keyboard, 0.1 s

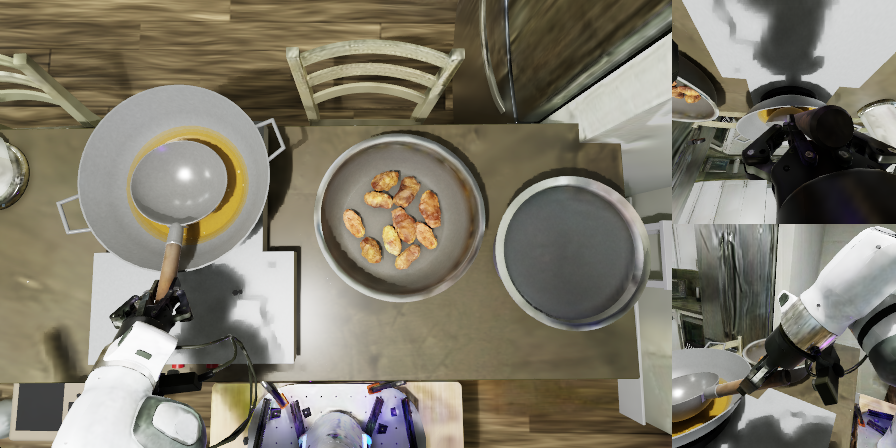R -322 758 -41, -6 80 60, -99 0 -11, 31. Camera 1011, -1 99 10, 100 1 0

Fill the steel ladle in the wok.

> x31
